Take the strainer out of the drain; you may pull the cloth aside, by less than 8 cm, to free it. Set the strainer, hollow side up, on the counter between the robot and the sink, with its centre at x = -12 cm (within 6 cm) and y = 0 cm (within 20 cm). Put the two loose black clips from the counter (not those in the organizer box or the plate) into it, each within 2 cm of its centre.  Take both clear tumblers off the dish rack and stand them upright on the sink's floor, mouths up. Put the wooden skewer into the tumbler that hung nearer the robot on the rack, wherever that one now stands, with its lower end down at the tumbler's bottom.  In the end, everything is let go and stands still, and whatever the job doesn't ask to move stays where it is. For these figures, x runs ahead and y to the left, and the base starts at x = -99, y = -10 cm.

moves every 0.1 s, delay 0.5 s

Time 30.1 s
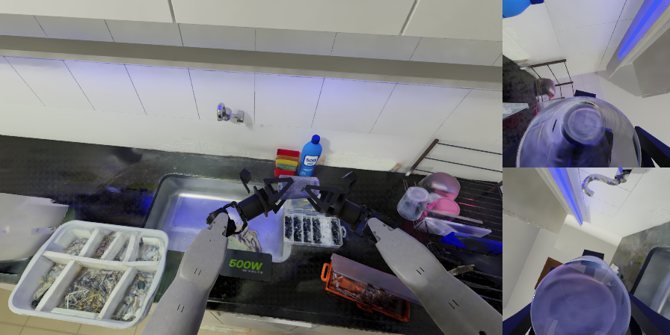C553 R536647343413480545500591541060e622638219 L528646345588485546493402480073e448652216 E500554

R501502501 L498502501
R501502501 L498502501
R501502501 L498502501
R501502501 L498502501
R501502501 L499501501
L499501501
L499501501
L499502501
L499502501
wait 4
R502501499500500500531 L499502500
R504502498500500500531
R516506490500500499522 L493499499e482498505
R525512482 L489497496500502497490e475496505
R535511482498501490500 L470507501499501506490
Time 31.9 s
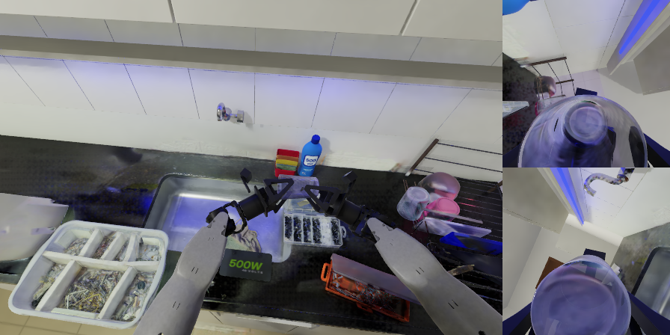C553 R535647343413479545500591542060e622638219 L528646345588485544494402480069e443651218 E500554

R538511485496502483500 L456512510499499513490
R539504489495503476500 L449517515498499521490
R539503491494504472500e539468483 L450524517497499528490e448481518
R537500491494504471500e536467485 L450526519498499532490e448478523
R536501490494504472500 L445526523498499534490e451476526
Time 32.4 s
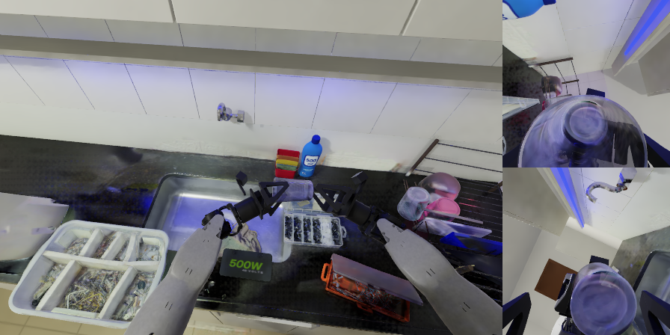C553 R544646342414480547502591542090e627634217 L523651345588490546499402482069e436649219 E500554

R535505489493503472500 L441529525497498535490e459477527
R536505489492503471500 L443527525497498533490
R537502491493504471500 L448527523497498532490
R538499493494504471500 L452529522497498531490
R538502493493503472500 L456529521497499530490e485482532
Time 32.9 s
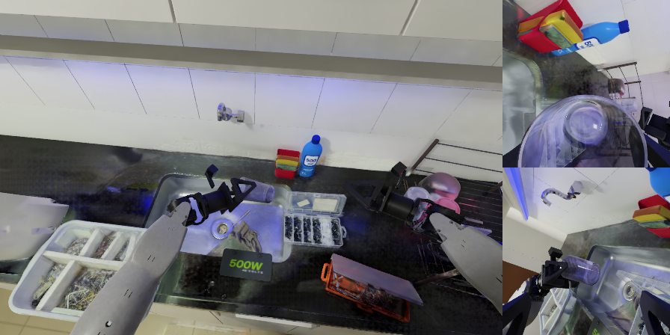C553 R566643343421520557545583533090e645620210 L497665353581533549543411488069e417642224 E500554

R538502493493504472500 L453530522496499532490e487481535
R537505494494504473500 L451531524497498529490
R535509495494503475500 L449530528499497525490
R535517496495503478500e512476513 L466541519499499513490
R534521497496503480500e510479512 L483551510499500505490e506498518
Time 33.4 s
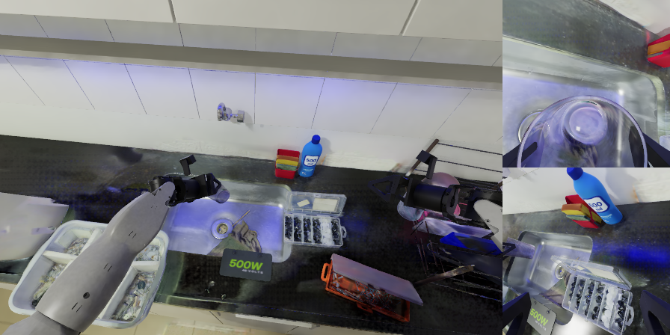C553 R587642341448561560583554517090e659602210 L465682365542576550588453497069e404633236 E500554

R537523498495503480500 L492553506e509500515
R539523501496503480500 L492552505
R531521500497502484500 L495538505
R524521497496502486500e501499508 L500523507
R514515497497501491500e503494508 L507514505
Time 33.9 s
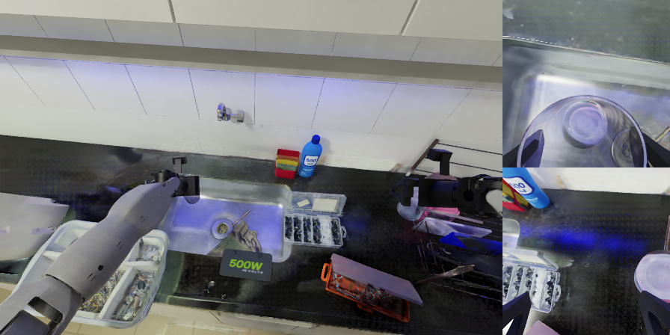C553 R605646339484582555599516505090e665591214 L441700375506588548600492502069e403628249 E500554

R507506500499500496500 L509512502
R507497504 L510508501
R505502501 L509504501
R502506497e504491504 L508502500499501499522
R501506497e504490505 L508502500499502499522
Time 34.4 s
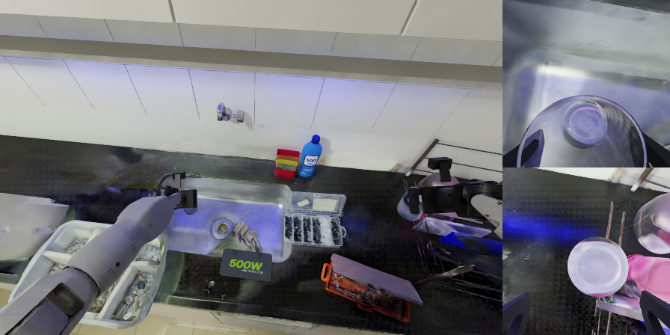C553 R620656338510586550599488500090e666589218 L435721375505588546600493502069e407629253 E500554

R503502499 L508502499499502499516
R503500501 L505502499
R501505497 L503504497
R500506496 L502504497
R500505497 L502503498
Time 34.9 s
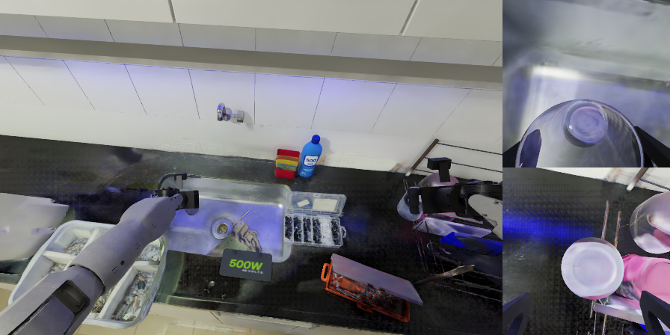C553 R621656339512586550599487499090e667586219 L436723376506588547600492502081e409629254 E500554

R501502499 L501502499
hold
L500502500
R499502500 L500502500
R499502500
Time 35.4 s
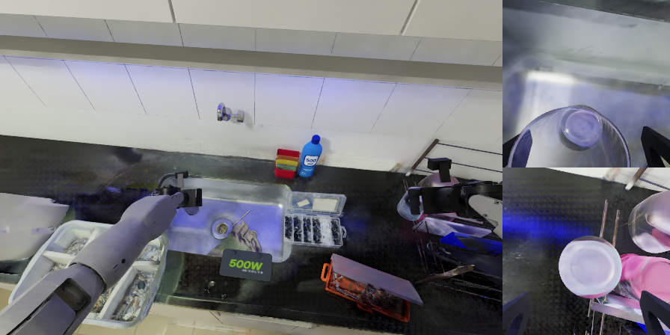C553 R622656339512586550599486500090e667585220 L437722376507588547600491501089e409629255 E500554

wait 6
L499502499
L498501499
L493500498
L488499496
L487494492
L486489488
L487483485
L489477485
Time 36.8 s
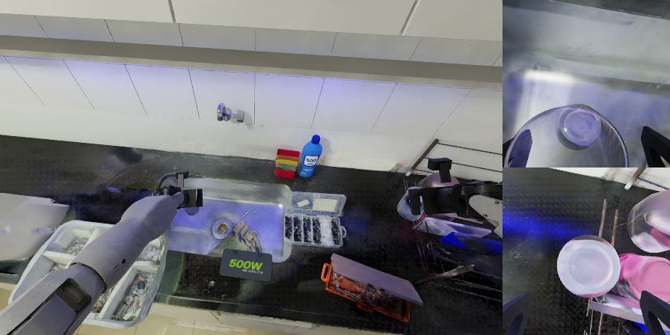C553 R622656339513586550599485500090e668584220 L438722376508588547600491501089e409629255 E500554

L494467489
L497461492500501501500
L511470496500511505500
L523482498499521509500
L538489503498530513460
